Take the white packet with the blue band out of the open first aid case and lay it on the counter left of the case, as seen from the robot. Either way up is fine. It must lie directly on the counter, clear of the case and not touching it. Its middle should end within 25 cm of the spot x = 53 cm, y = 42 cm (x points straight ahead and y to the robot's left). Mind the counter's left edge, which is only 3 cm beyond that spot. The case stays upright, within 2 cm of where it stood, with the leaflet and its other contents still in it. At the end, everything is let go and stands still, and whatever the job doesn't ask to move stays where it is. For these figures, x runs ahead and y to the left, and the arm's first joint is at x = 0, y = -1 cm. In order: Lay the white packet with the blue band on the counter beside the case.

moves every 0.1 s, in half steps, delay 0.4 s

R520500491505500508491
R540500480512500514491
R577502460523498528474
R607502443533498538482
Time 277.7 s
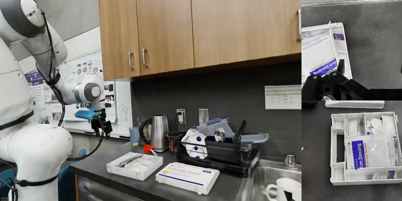C502 R434560477506598516423494563089e407450358

R622504428542498543466
R625504423545498546476
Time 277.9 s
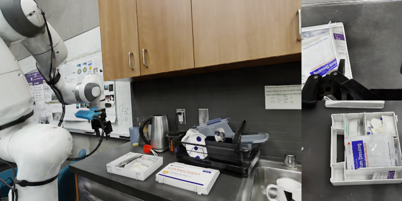C502 R435560477504598517423493563084e407450358

R617508425547496547466
R611510431547496547477
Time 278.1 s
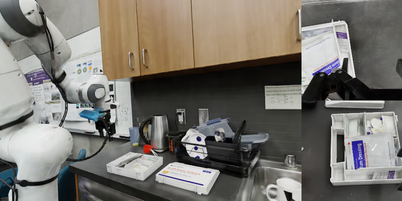C502 R441561475497598521424484563073e409450357

R602522438546494548483
R606536447544494547493
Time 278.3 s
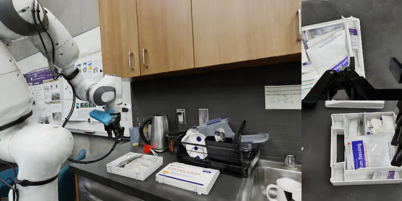C502 R452562470486594530427470561054e412450354

R579554473538494541500
R554572495530494532500
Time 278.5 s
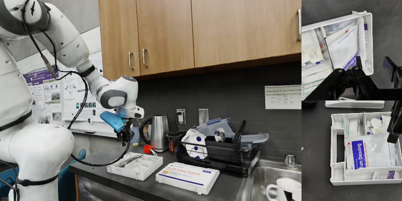C502 R462563463475588540432454557036e417451351

R520570517516494519500
R498562527507494509500
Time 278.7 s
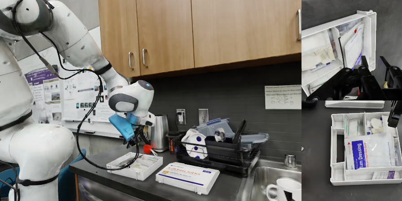C502 R469564457464578550439439551025e421451351

R494536526501494503500
R497512521
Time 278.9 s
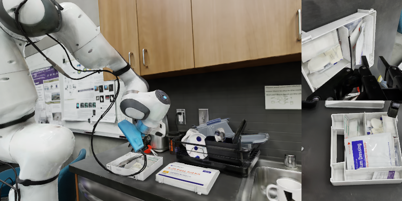C502 R474567453455567559447427543024e427451357

R503496514
R506488510507500500500
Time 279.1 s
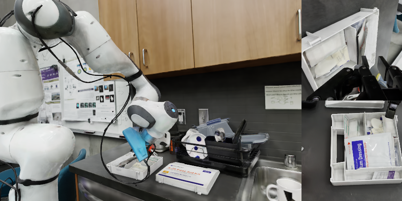C502 R476573453452562561451423540024e431451366

R505488508507500500500
R503490507506500501500
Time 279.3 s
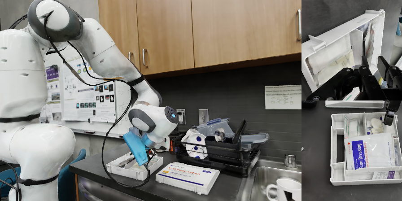C502 R475577454450563559450423540024e433451372

R502492504
R503494502
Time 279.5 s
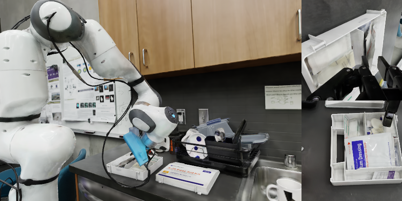C502 R475577455450563559450423540024e433452373

hold
hold
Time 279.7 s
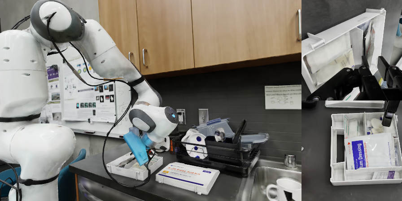C502 R475577455450563560450423539024e433452373

hold
hold
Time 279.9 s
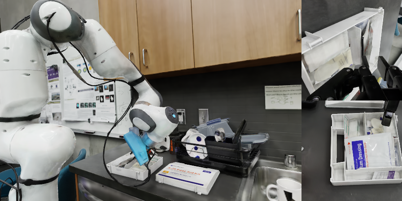C502 R475576456450562560450422538024e433452373

hold
R496510502
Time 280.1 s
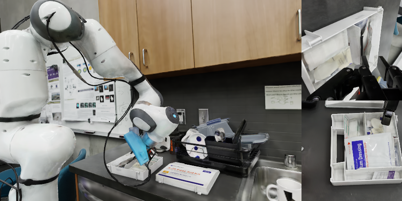C502 R475575456450561561450422538024e433452373

R493516503
R487518506
R481520508
R473522510
R468524511
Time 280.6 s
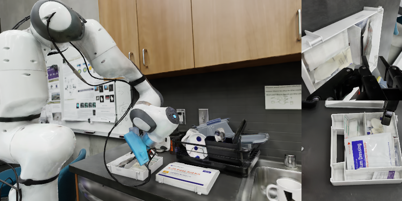C502 R475576456450561561451422538024e433452373

R465514512
R467502513
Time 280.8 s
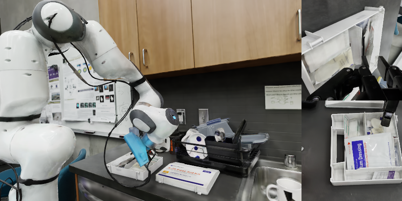C502 R475577456450561561451422538024e434452374

R468502514
R468504514
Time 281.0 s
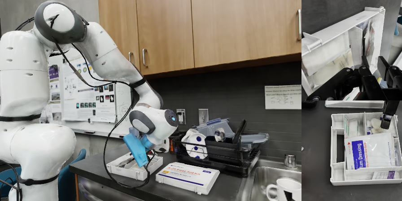C502 R473578457449561561451421537024e434452375

R475502506498502496477
R483502497498502496477
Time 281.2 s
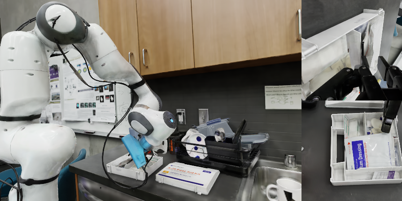C502 R471579458448560561451421537024e434452376

R494496490498504496479
R502492485499504497489
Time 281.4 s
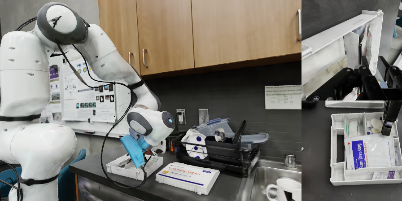C502 R470579459448560560451421536024e434452377

R504478481
R508464479
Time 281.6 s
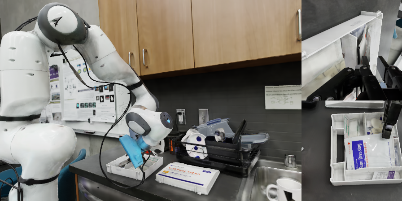C502 R468580460447560560451421536017e433452377

R506438478
R503412479
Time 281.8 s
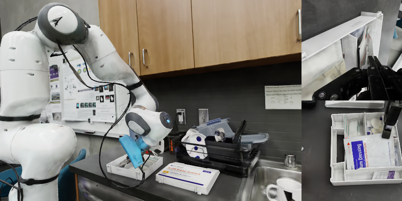C502 R468580460448560560451421537003e433452377

R489394484
R475384487
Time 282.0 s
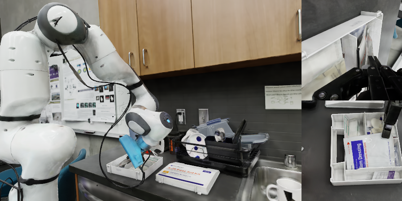C502 R468579460448560560451421536003e433452376

R472412488
R475444487
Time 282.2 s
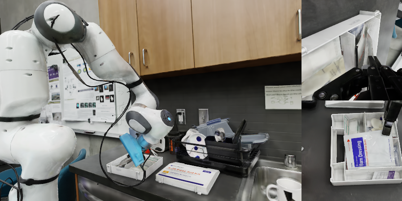C502 R469577459448561560450421536003e433452373

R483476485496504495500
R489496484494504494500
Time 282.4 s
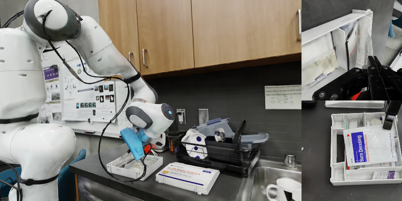C502 R470570459448560560451421536003e431451367

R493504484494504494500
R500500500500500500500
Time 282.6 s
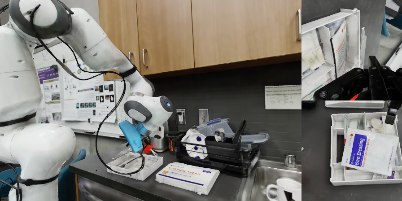C502 R468563459447559561451420535000e429451360

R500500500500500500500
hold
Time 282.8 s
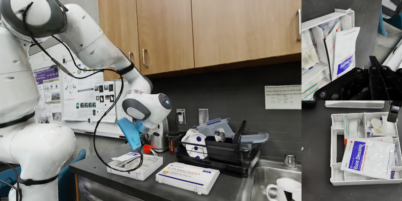C502 R467560459447559562451420535000e427451357

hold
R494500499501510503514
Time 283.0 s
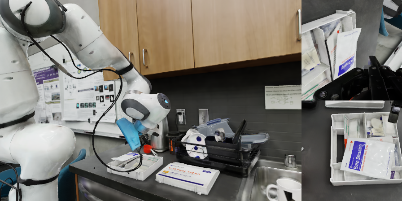C502 R467561459448560561451421536000e427451356

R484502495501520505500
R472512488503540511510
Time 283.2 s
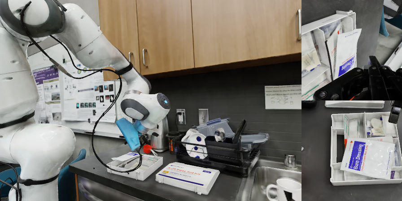C502 R467561459448560561451421536000e427451356

R459516483504556516500
R453526477507566520506
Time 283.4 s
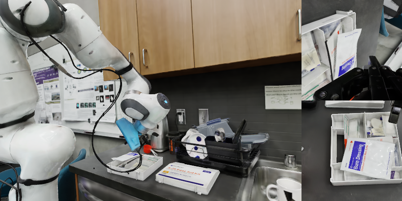C502 R467561459448560561451421536001e427451356

R453532474507570520507
R461540479507570520514
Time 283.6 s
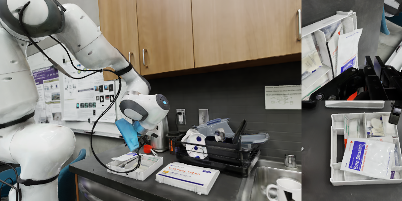C502 R466562459450560563453420539013e426451355

R468546483506568517507
R477552496506566517508
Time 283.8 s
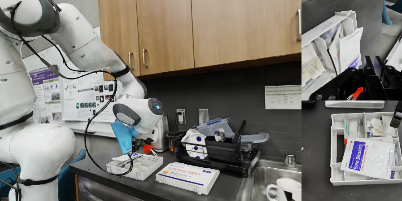C502 R464565458457558569462419544013e424451350

R483558501503566518500
R490556508501556514500
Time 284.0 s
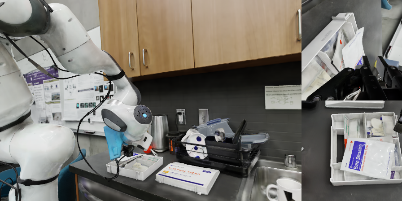C502 R462568457467555577476416549021e422452345

R499554509498548511500
R506546510494530506500
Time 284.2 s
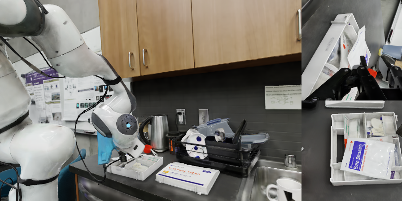C502 R460571456480551583490414550028e421453342

R507536511495516501500
R506522513498506499500
